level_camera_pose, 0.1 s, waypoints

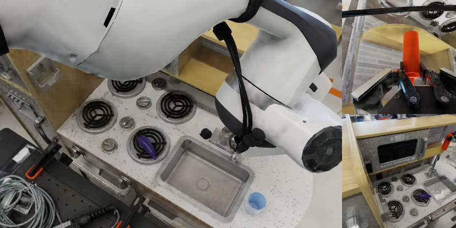R 177 562 445, -5 61 79, -100 2 -8, 33. Camera 897, 0 84 54, 100 0 0
R544641361495561579400502492033

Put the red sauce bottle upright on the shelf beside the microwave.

R545642369493562578400500491001
